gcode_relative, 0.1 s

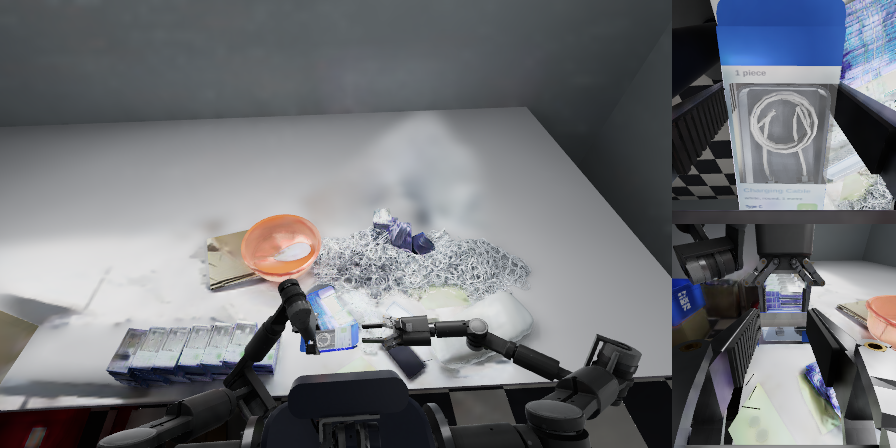R 372 -93 258, 9 98 -17, 100 -9 0, 37. L 387 61 181, -2 -18 -98, 100 -7 -1, 69. Camera -88 20 1280, 67 -3 -74, -6 -100 -1

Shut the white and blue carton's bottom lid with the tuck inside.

T1 G91 G1 X0.8 Y4.3 Z0.0 A0.0 B0.0 C0.0 S36.8
T2 G91 G1 X0.0 Y0.0 Z0.0 A0.0 B0.0 C0.0 S62.8
